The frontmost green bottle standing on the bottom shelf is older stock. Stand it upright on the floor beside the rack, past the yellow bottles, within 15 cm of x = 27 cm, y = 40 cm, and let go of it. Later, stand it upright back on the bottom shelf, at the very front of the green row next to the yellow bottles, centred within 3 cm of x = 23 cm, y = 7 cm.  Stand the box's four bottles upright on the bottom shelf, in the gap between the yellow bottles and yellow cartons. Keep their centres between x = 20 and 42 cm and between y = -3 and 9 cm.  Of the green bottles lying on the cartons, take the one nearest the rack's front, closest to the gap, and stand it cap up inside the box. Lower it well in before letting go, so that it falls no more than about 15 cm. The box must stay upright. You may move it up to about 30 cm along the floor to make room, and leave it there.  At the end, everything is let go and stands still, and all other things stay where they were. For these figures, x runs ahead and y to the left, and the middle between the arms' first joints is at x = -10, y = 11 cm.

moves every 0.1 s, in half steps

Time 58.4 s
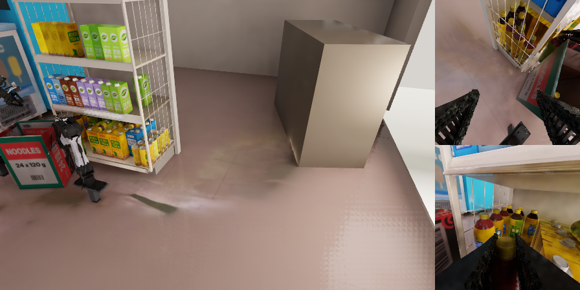C532 R243705641481493598598493518029 L154679662556574536553501415094

R494348468533486534490 L525446480513516481500
R500350479537492539490 L512458490512508484500
R502348480540494540490 L508462493510508486500
R504340480543494543490 L508464491510508486500
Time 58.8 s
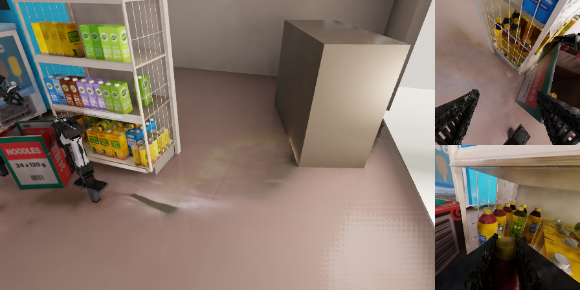C532 R243707640478499598597489521029 L155677661559572536551501414094

R504334480544494547490 L508466491509508489500
R506336479544496547490 L504468493509506489500
R507346483541498546490 L502474493508504491500
R502340474538492541490 L519474481508512491500
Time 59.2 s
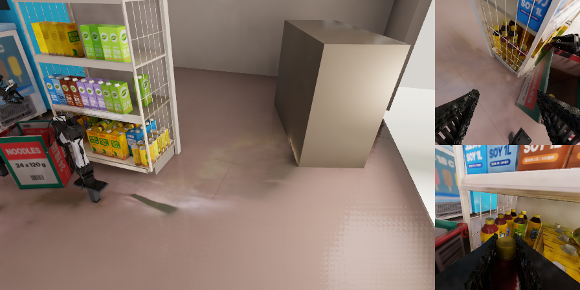C532 R242698639477491597597495523029 L156673660563568537548502413094

R504342465531488534490 L539474471505520490500
R506346458527482527490 L557472460505528488500
R505356461520480519490 L563474460504528486500
R498378467514480512490 L562476462503528489500
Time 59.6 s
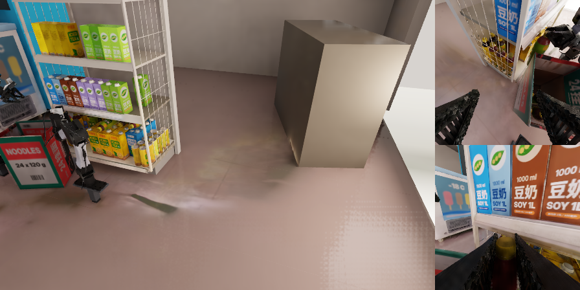C532 R243677633472480594596502529029 L164668653573561529535503406094

R492392473508478506490 L566476463501528489500
R490400474506474505490 L570476464500528487500
R489404476505474503490 L571482466501528489500
R492396475506472506490 L572484463498528488500
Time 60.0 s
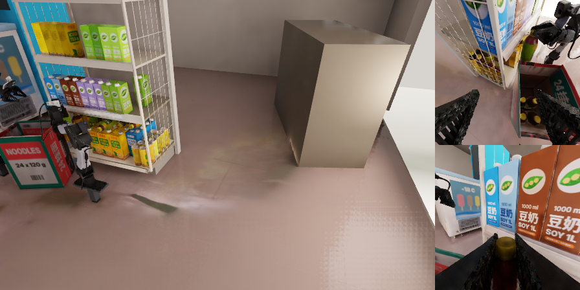C532 R242665629461482590592499540029 L173663645582555517519502402094

R494390475505472509490 L576480462498528488500
R499390477505472511490 L574478463498528488500
R499384477505472511490 L579478463498528486500
R497382476505472511490 L581478463498528486500
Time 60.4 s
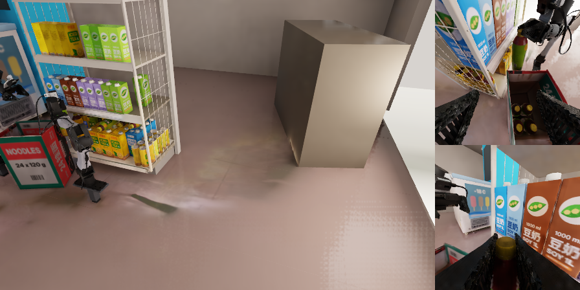C532 R241652625449486585586498551029 L183658638588548504503502400094

R493386477505472511490 L579482463498528486500
R484388476508472512490 L583480464495528485500
R475396479508472512490 L584482466495530485500
R466406483506474513490 L582482466495528485500
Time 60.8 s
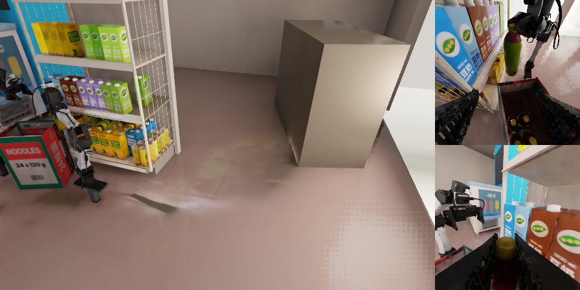C532 R241637619437486577578498563029 L194654632591540490488501401094

R466434500506482513490 L562490479495520491500
R457456509506484513490 L554494484496516493500
R450472515505486511490 L548496487496514493500
R446470516506488513490 L550500487496514495500
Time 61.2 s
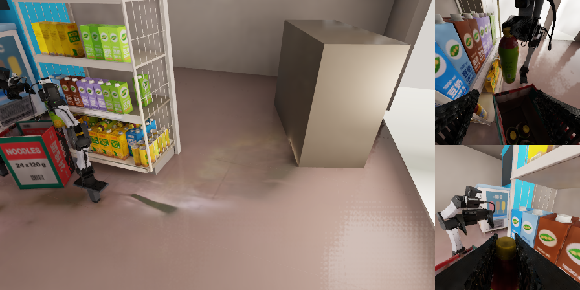C532 R237633617431488572572499569029 L201650628592534481479502402094

R452458513509490516490 L550506491495512497500
R460446506512490519490 L546508494496510499500
R470440503515492522490 L541510496496508499500
R473438506515494522490 L536512495496508501500
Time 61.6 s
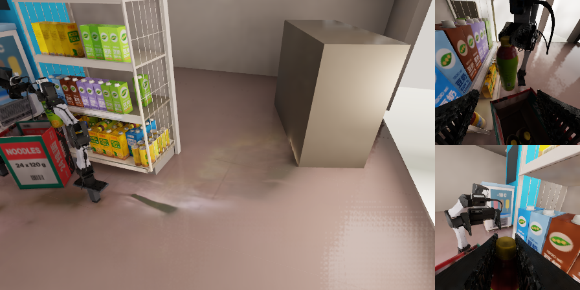C532 R233633616427490568568499573029 L205649626592531476474502404094

R473442508515494522490 L534512496496508501500
R469442509513494523490 L537514497494506502500
R471444509513496523490 L535516498495506504500
R476446510513496521490 L532518501495504504500
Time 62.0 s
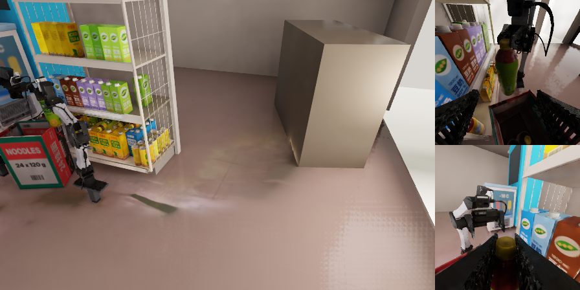C532 R230632616425489566566499575029 L207648625592529472470502405094

R481448512513498521490 L526520502495502506500
R486450515513500521490 L522522504495500506500
R486452517513502521490 L523524506496500507500
R486454517513502521490 L523524506496500507500
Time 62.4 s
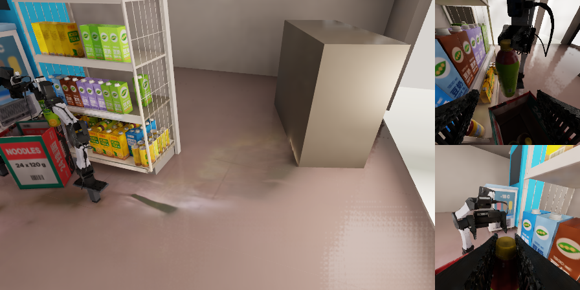C532 R230631615425489565565499576029 L209648625592528471469502405094

R486454517513502521490 L521524506496498507500
R490454516513502521490 L514518504495498506500
R498446507515502522490 L502506501
R510434497518502524490 L501504502
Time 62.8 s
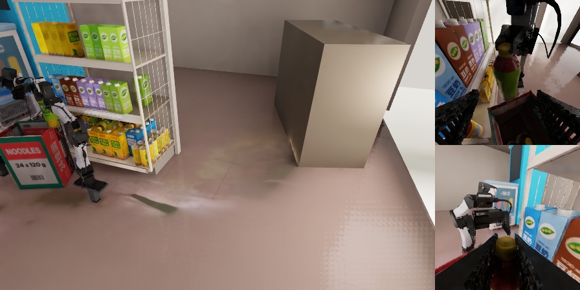C532 R226634618425492565565500576029 L211650625591530471469501405094

R516428491520502523490 L501504502
R516434491519502521490 L501504502
R514444491516500518490 L499504502
R512456492513500515490 L499504502
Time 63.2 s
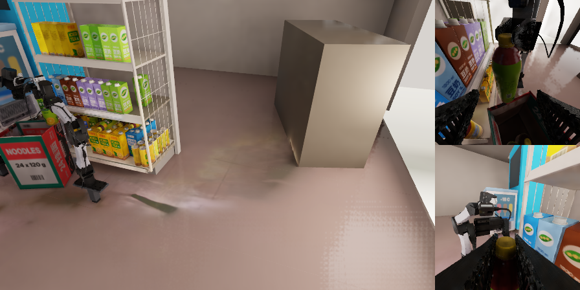C532 R227629618425484565565500576029 L211650625591530471469500405094

R511468495509500510490 L499506502
R509478495507500508490 L499504502
R507482496506500506490
R508484498504502505490 L498496501
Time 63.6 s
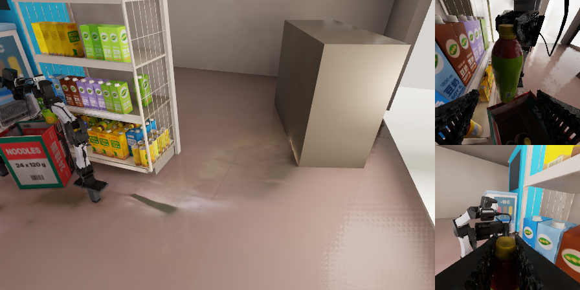C532 R227627618426481564565500576029 L211651625591530471469499405094

R508486498504502505490 L498496501
R506488498 L498496501
R506488498 L498496501
R506488498 L498496501
R506488498 L498496501
R506488498 L498496501
R506488498 L498496499
R506488498 L498496499
R505488496 L520506492500500494500
R505488496 L543516485499500490500
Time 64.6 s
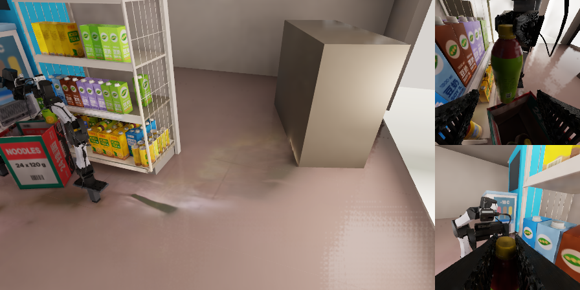C532 R227627618426481565566501575029 L212652625591530470469499405094

R505488496 L568522477496500487500
R505488496 L581518477495498485500
R503490497 L566504490497498484500
R501490498 L572508495496496489500
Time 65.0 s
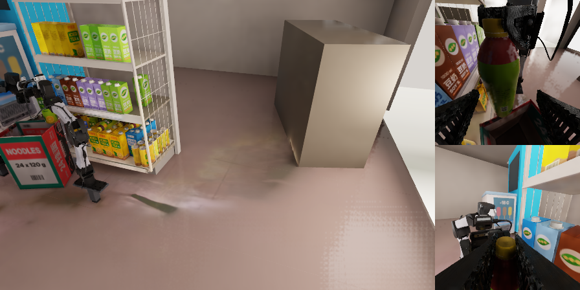C532 R228627617426480565566501575029 L220653619592523468467500405094

R499492498 L577520497496496493500
R500494500 L577526493
R500494500 L571522493
R499494498 L548512500
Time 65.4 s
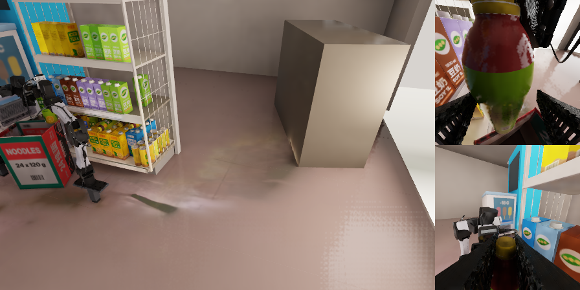C532 R228627617426480565566501575029 L229657617592522468468499405094

R500494500 L531496505501496496500
R500494500 L516490505500496494460
R500494500 L514490506500498494460
R500494500 L514494504501498496460
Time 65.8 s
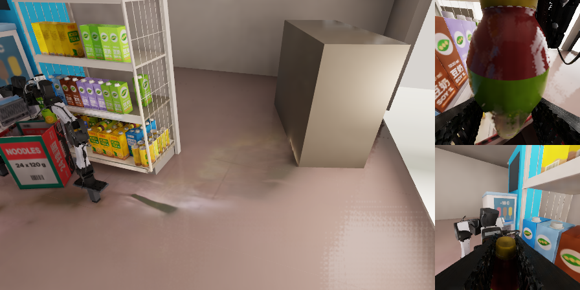C532 R228626617426480564566501576029 L231657618593522471471499404067

R500494500 L512494498501502496460
R500494500 L512494498501502496460
R500494500 L510496499501502496460
R490524507496500493490 L501466498502502487490
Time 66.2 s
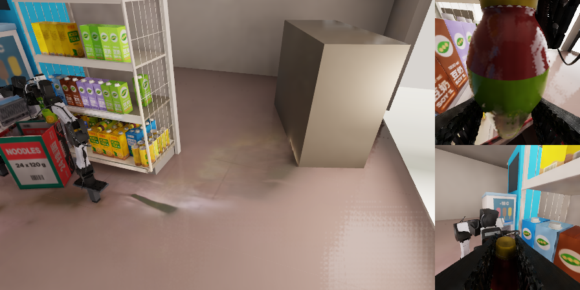C532 R228626617427479565566501575029 L232656618593521471470500404067

R479552515489498485490 L493438496503502476490
R473570521485498478490 L488420493505502469490
R468590525479498473521 L481398493507504460490
R463610528473498466521 L474376491509504453490
R481598508476496470518 L479394492507504460490
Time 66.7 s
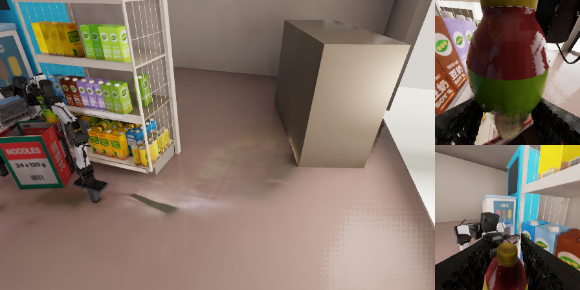C532 R229624616427476564566501575048 L233658618593522471470499404067

R496598489476496470500 L479406494506504465490
R497604490475496468500 L475400493506504465490
R483636484467488460500 L456406507506496467490
R455660510463488453500 L454404506506496467490
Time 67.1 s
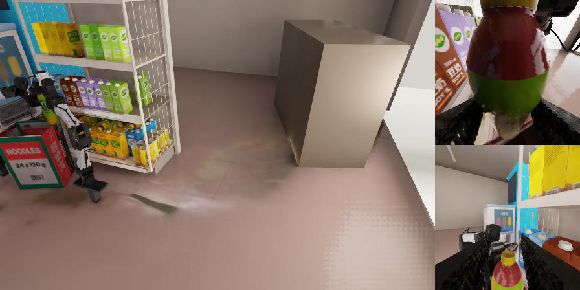C532 R239615608430466562566501575049 L233660618593524471470498404067

R430682532456490446500 L454402506506498467490
R419686544456490445500 L453384502507498462490
R418686546456492445500 L452368500508498458490
R420684546456492445500 L452366500509498455490
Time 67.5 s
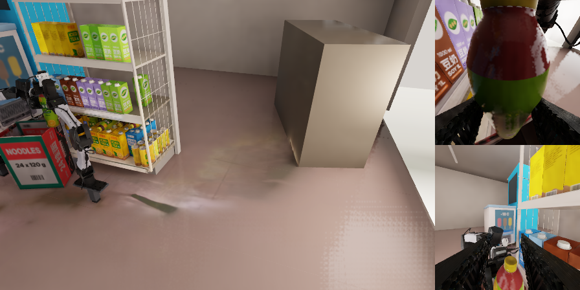C532 R239616607429466561565501576049 L233664618592527471471496404067

R420684547456492445500 L452366500509498455490
R428672543457494448500 L454368500507498456490
R447646533463496455500 L456372499508498458490
R474628496466490458500 L444392515508494464490
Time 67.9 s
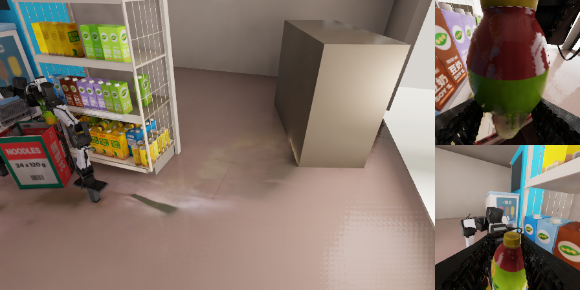C532 R231630612423482562563501578049 L230657619593522472471499404067

R483610480470484463500 L430416532506486473490
R477606474470480465500 L424448546505480482490
R478598475471480467500 L438478549503480491490
R473598481473480466500 L449500551501478498490
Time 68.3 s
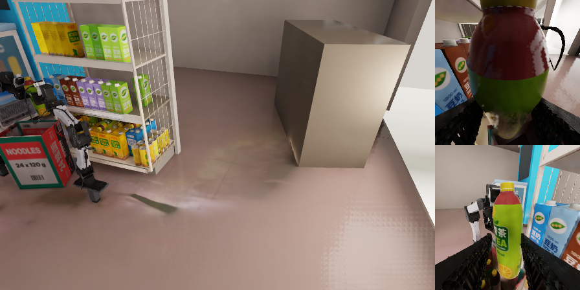C532 R227638609417494555556500583049 L215646624597513480479504402067

R467602487473478466500 L456516555501476502490
R460610491472478465500 L454526560500474506490
R457618496471480461500 L449528566498472507490
R458620498473480460500 L445528567498472507490
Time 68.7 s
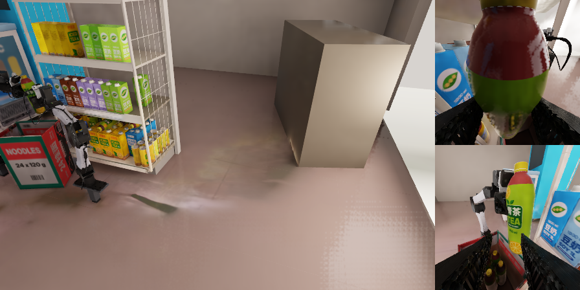C532 R220647609411505546546502589049 L205646633599513492491504400067

R461616495475480460500 L445530567497472505490
R477592494479484467500 L471528549497480505490
R481590491481484466500 L479538553498480507490
R479588488483482465500 L483548560496480507490
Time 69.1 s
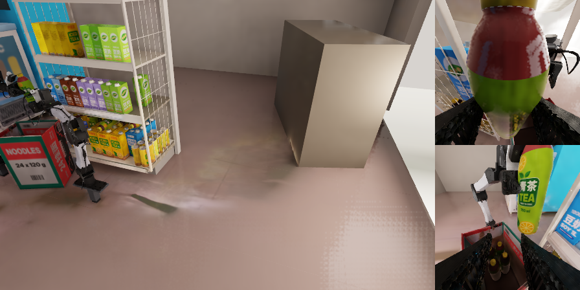C532 R214657609409517537538503592049 L195647641599513504504505400067

R476594489483482464500 L479560574496476507490
R473602487482480462500 L482564579496476507490
R476598484482478462500 L488562575499478502490
R478592477484476463500 L493560573500478500490
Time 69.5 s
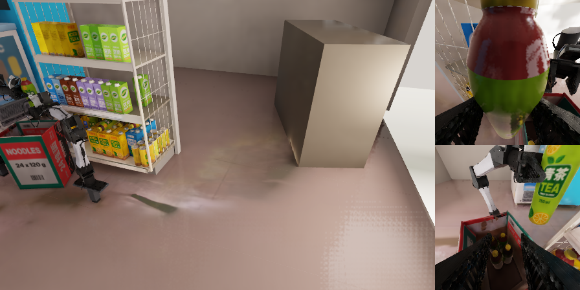C532 R208669609409530527530503595049 L188657652597519518518502402067

R491566478487482471500 L504540553503486497490
R492568475489482470500 L510536553505486494490
R492570473489480470500 L513536557508486491490
R485582473489478466500 L510548566508482491490
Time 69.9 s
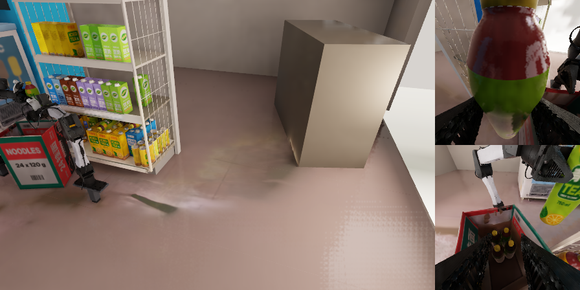C532 R204677608410538519521502598049 L186666659595521525525501403067

R492574475488482468500 L511536555506486492490
R494576475488482468500 L513538557506486492490
R494576473490480468500 L514538559507484489490
R487582473489478464500 L514548565509482489490
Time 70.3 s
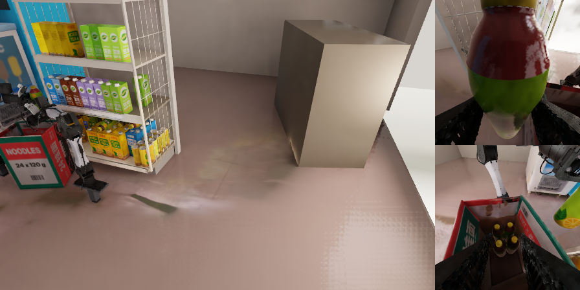C532 R200686606412547511513502599049 L185676666592521532532501405067

R494572475490482468500 L512536553508486491490
R496576474489482466500 L509536556508484491490
R498578473489480466500 L509536562507484489490
R489586472491476463500 L509550570507482489490
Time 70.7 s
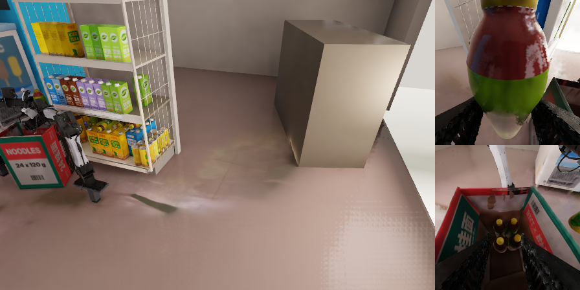C532 R195695605417555503505501600049 L184684672590521538539502408067

R498576473489482466500 L511542557506486492490
R500580473489482466500 L511552562505484494490
R500580473491480465500 L512558565505482494490
R492586475493476463500 L508570573505480494490
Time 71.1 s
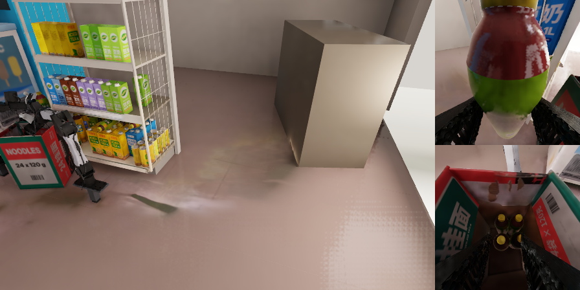C532 R190705604422563497496500600049 L182691678587519545546503411067

R503576476491480465500 L509560562503484495490
R509584474491480465500 L505562563503482495490
R511586474491478465500 L501560565504482493490
R503594476493476463500 L499564571506480492490
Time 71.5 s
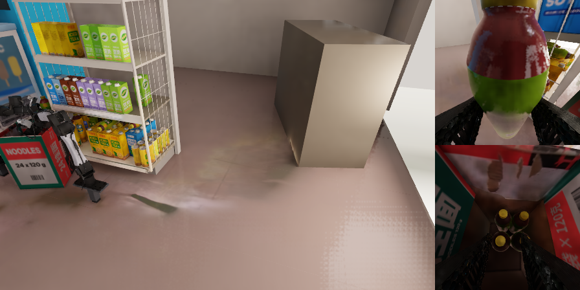C532 R186715604429570491487499599049 L181702685583520552552502415067

R509580474492480467500 L502552560505484494490
R523558474489486470500 L499556559505482494490
R532530475489492476500 L497558557506482492490
R531516480490496480500 L495566564508480491490
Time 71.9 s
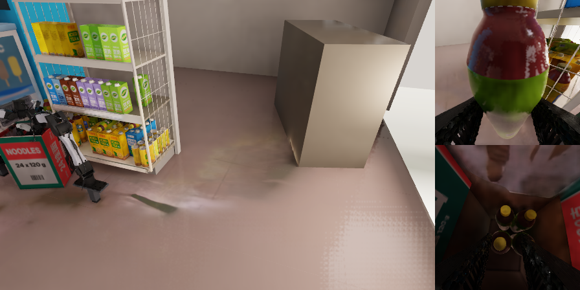C532 R184721603433574488481499598049 L179711692579520558559502419067

R531518480490498480500 L496556554505482494490
R531520480488498481500 L489558554505480494490
R531522480488498481500 L487556554506480492490
R530524480488500481500 L487564560508478491490
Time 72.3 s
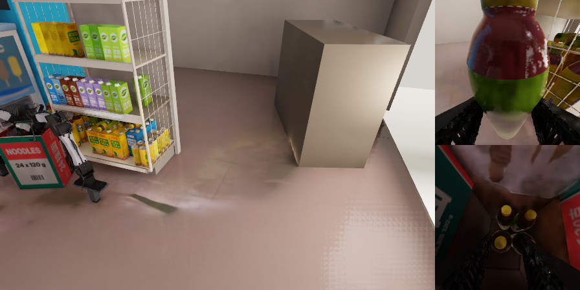C532 R185720603435574487480500598049 L177720698574521564565502424067

R528526483488500483500 L490556549506482492490
R524524484489500485500 L485562546506482494490
R519518488492500488500 L481562548508480491490
R512510492496500493500 L479566555510478491490
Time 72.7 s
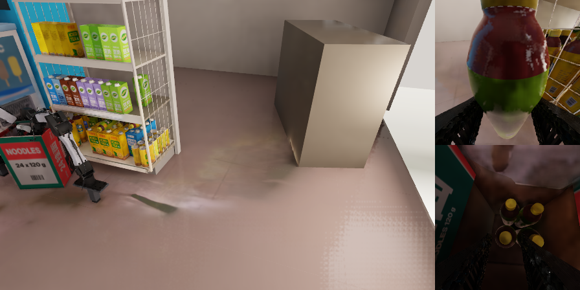C532 R187723601439578484480505598049 L175730705569521570571501430067

R505504496 L481554541508482493490
L476558539506480494490
L474558539508480491490
L472568546510478491490
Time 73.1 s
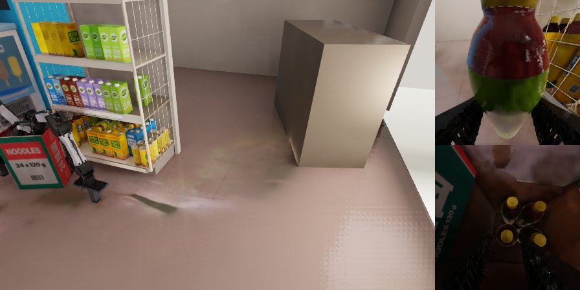C532 R188724601440578483480506598049 L172739710563520575576501436067

L467582548506476494490
L465582549506474494490
L473552540510478491490
L478534538514482490490
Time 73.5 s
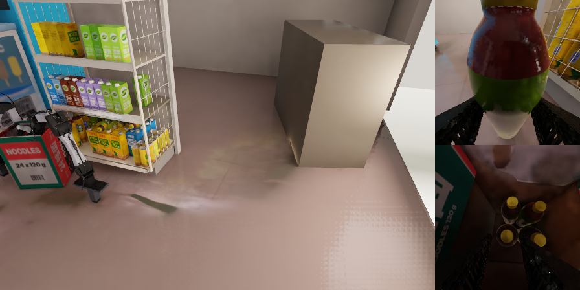C532 R188724601440578483480506598049 L167755715555525580582501443067

L483518539517482486490
L490518535519486486490
L493530523515490489490
L493520512514492490490
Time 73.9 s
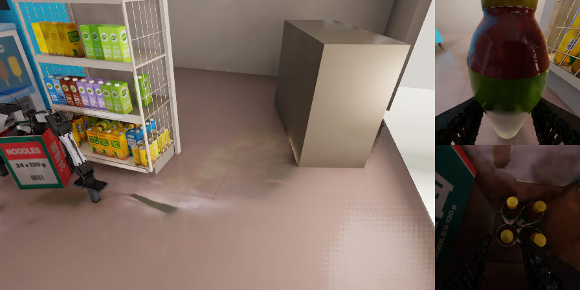C532 R188724601440578483480506598049 L166763718551526582585501447067

L494514506512494492490
L494498508516494491490
L496494507516494491490
L496500507514496491490
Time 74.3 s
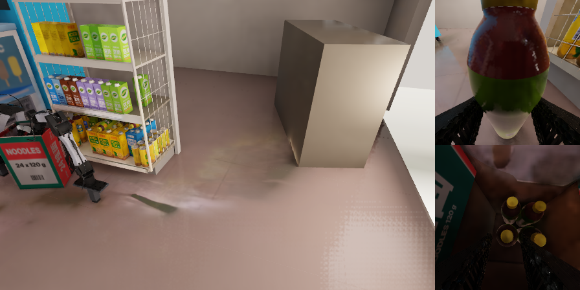C532 R188724601440578483480506598049 L165767718550529582585501447067

L496500507512496492490
L495502506512496492490
L495510504508496493490
L495514504509496495490
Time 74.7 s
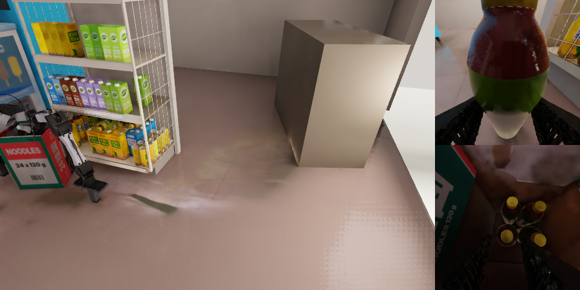C532 R188724601440578483480506598049 L165767718550528582585501447067

L494518502507496496490
L494518502505496496490
L492518500505496496490
L492518500505496496490
L492518500505496496490
L492518500505496496490
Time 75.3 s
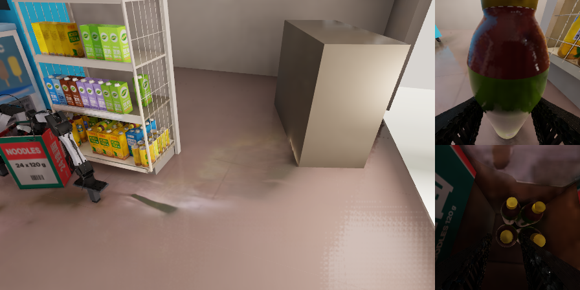C532 R188724601440578484480505598049 L166767718550527582585501447067

L492518500505496496490
L493516498503496497490
L493516496
L493514496
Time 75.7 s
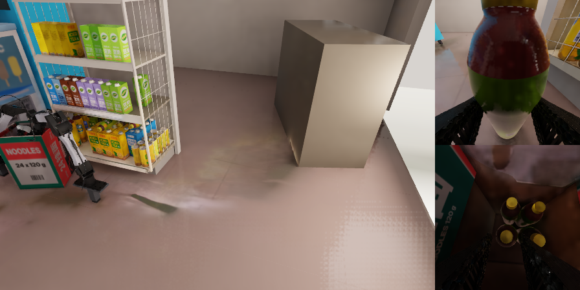C532 R188724601440578484480505598049 L166767719550524583585501448067

L493514496
L494514495
L494514495
L494514495
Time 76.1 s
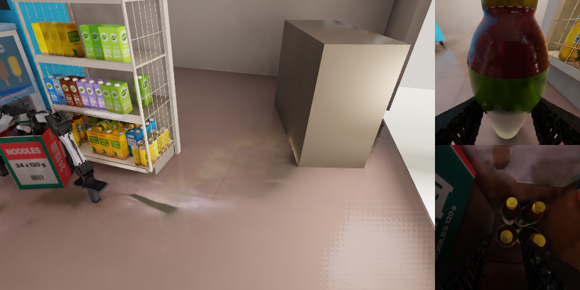C532 R188724601440578484480505598049 L165767719550522584586500449067

L496512495
L496512495
L496512495
L496514495
L496512495
L496512495
L496512495
L496512495
L496512495
L498512494
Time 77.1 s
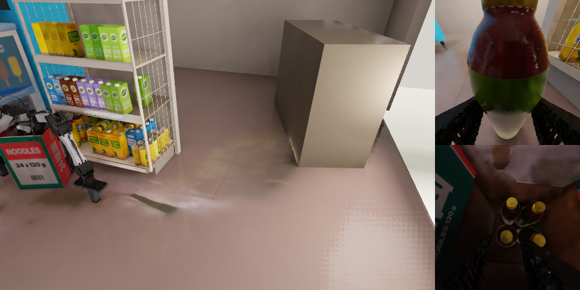C532 R188724601440578484480505598049 L165767719549522584586500449067

L499512496
L499512496
L501512496
R495522497500494494500 L501506496495502504528
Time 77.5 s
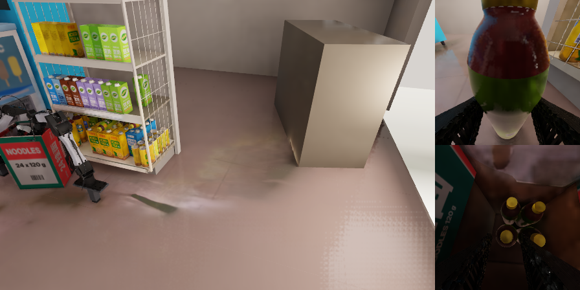C532 R188724601440578483480505598049 L165767719549522584586500449068

R488542493503488489500 L501500496495502504528
R486564496502484485500 L501500496497500503524
R487580500503482482500 L503500497
R500572506502486485500 L490484476492504507500
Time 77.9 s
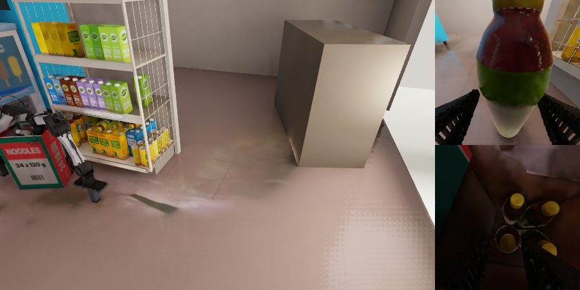C532 R185732599445581480473506596049 L164768719548522585587501451094

R507558508501488489500 L479472452486504509500
R509538510502492493500 L478468448484504509500
R509530508500496494500 L479466452484504509500
R509530508498498494500 L479486452481504512500
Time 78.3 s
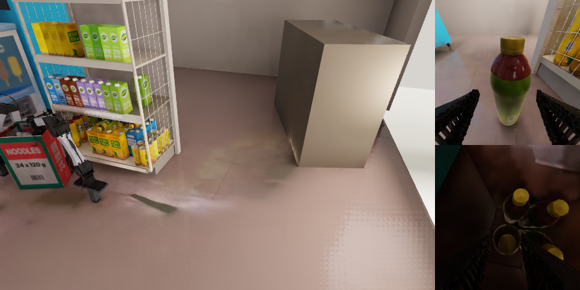C532 R185735599447582479468504595049 L159758712547523585587501451094

R507530508496500495500 L475502447476506516500
R507528508496502495500 L479508452477506513500
R505524509496502495500 L487516464479506513500
R505524509496502495500 L490522468479506513500
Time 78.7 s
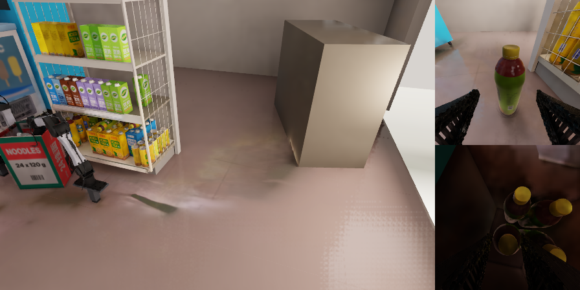C532 R186736599448582478467504594049 L156754707547527584587501451094

R504520507496502495500 L491524469479506513500
R504514505 L491518469480504510500
R504504505 L491516471482504510500
R501498504 L492518473482504510500
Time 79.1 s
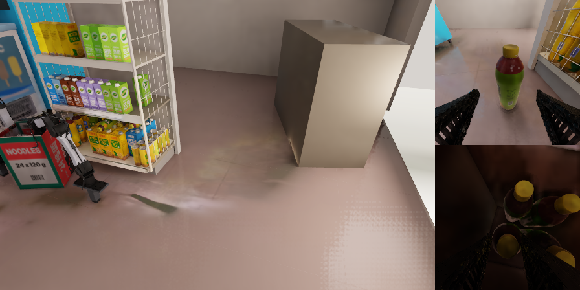C532 R186739600449583478468506594049 L155753704546530583587501451094

L491520471482504510500
L491518471482504510500
L492520475484504509500
L496522480484504509500
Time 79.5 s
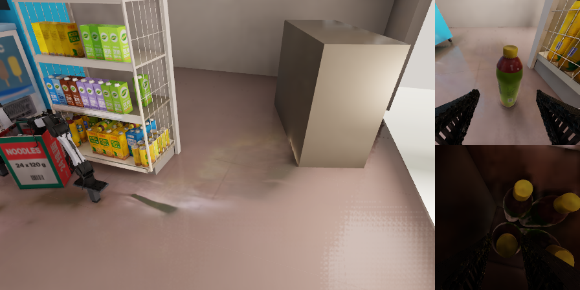C532 R186739600449583478468506595049 L154751703546532583587501451094

L497528484484504509500
L497528484486504509500
L500522485487504506500
L500520485487504506500
